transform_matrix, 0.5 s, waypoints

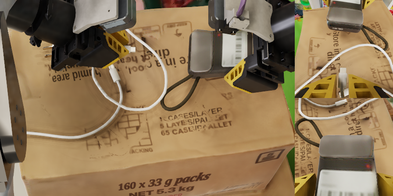R 394 -78 55, 2 68 -74, 100 -2 1, 66. L 398 73 68, -1 -76 -65, -100 -3 5, 10. Camera -12 4 851, 39 4 -92, 1 -100 -4
right matrix: 0.002 1.000 0.022 0.394 0.735 -0.017 0.677 -0.078 0.678 0.015 -0.735 0.055; gripper: 0.066
left matrix: 0.060 -0.998 -0.008 0.398 -0.652 -0.034 -0.758 0.073 0.756 0.050 -0.653 0.068; gripper: 0.010

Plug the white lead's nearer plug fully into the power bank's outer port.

right matrix: 0.011 1.000 -0.009 0.384 0.651 0.000 0.759 -0.070 0.759 -0.014 -0.651 0.076; gripper: 0.024
left matrix: 0.023 -1.000 -0.010 0.403 -0.580 -0.005 -0.814 0.042 0.814 0.025 -0.580 0.088; gripper: 0.000
